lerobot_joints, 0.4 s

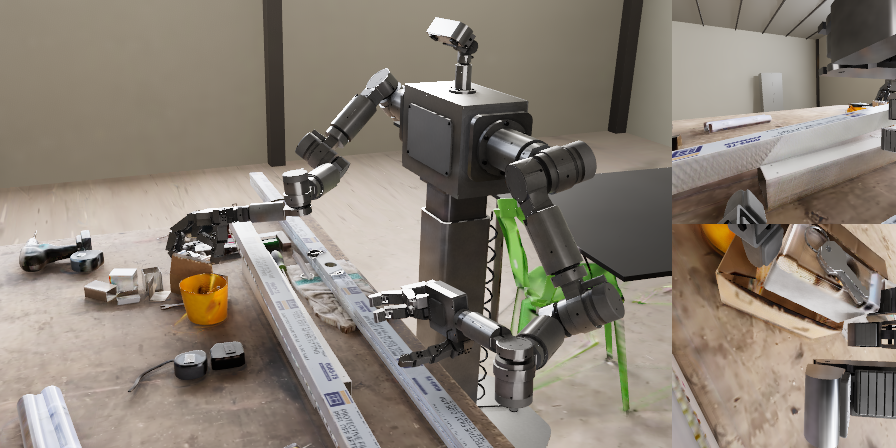R joints -41 102 37 -48 -52 71 101, 641 -182 97, 28 34 -90, -54 83 14, 82, tips -58 -47 147, -92 -153 147, -53 -149 141, -6 -90 64. L joints -78 -54 -130 80 -120 -124 -7, 367 427 130, 93 1 -36, 13 -94 32, 129, tips -62 47 146, -94 191 126, -74 219 119, -11 105 32. Camera 943 1678 861, -32 -88 -34, -94 34 0
{"right_j1.pos": -41.1, "right_j2.pos": 101.6, "right_j3.pos": 37.0, "right_j4.pos": -47.9, "right_j5.pos": -51.8, "right_j6.pos": 71.1, "right_j7.pos": 101.0, "right_grip.pos": 66, "right_thumb_x.pos": -58.0, "right_thumb_y.pos": -46.7, "right_thumb_z.pos": 147.1, "right_index_x.pos": -91.6, "right_index_y.pos": -153.4, "right_index_z.pos": 147.2, "right_middle_x.pos": -53.5, "right_middle_y.pos": -149.4, "right_middle_z.pos": 141.0, "right_ring_x.pos": -5.6, "right_ring_y.pos": -90.0, "right_ring_z.pos": 63.8, "left_j1.pos": -78.1, "left_j2.pos": -53.7, "left_j3.pos": -130.4, "left_j4.pos": 80.0, "left_j5.pos": -120.0, "left_j6.pos": -124.0, "left_j7.pos": -6.7, "left_grip.pos": 100, "left_thumb_x.pos": -61.6, "left_thumb_y.pos": 47.2, "left_thumb_z.pos": 146.5, "left_index_x.pos": -94.4, "left_index_y.pos": 191.4, "left_index_z.pos": 126.2, "left_middle_x.pos": -73.8, "left_middle_y.pos": 219.1, "left_middle_z.pos": 119.3, "left_ring_x.pos": -11.1, "left_ring_y.pos": 104.9, "left_ring_z.pos": 32.3}

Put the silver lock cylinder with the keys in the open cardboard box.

{"right_j1.pos": -41.1, "right_j2.pos": 102.3, "right_j3.pos": 37.4, "right_j4.pos": -45.8, "right_j5.pos": -52.5, "right_j6.pos": 70.1, "right_j7.pos": 102.4, "right_grip.pos": 65, "right_thumb_x.pos": -57.9, "right_thumb_y.pos": -46.3, "right_thumb_z.pos": 147.2, "right_index_x.pos": -91.1, "right_index_y.pos": -152.7, "right_index_z.pos": 147.2, "right_middle_x.pos": -53.4, "right_middle_y.pos": -149.3, "right_middle_z.pos": 141.0, "right_ring_x.pos": -5.6, "right_ring_y.pos": -90.0, "right_ring_z.pos": 63.8, "left_j1.pos": -78.1, "left_j2.pos": -53.7, "left_j3.pos": -130.4, "left_j4.pos": 80.0, "left_j5.pos": -120.0, "left_j6.pos": -124.0, "left_j7.pos": -6.7, "left_grip.pos": 100, "left_thumb_x.pos": -61.7, "left_thumb_y.pos": 47.1, "left_thumb_z.pos": 146.5, "left_index_x.pos": -94.7, "left_index_y.pos": 191.8, "left_index_z.pos": 126.1, "left_middle_x.pos": -73.8, "left_middle_y.pos": 219.1, "left_middle_z.pos": 119.3, "left_ring_x.pos": -11.1, "left_ring_y.pos": 104.9, "left_ring_z.pos": 32.3}
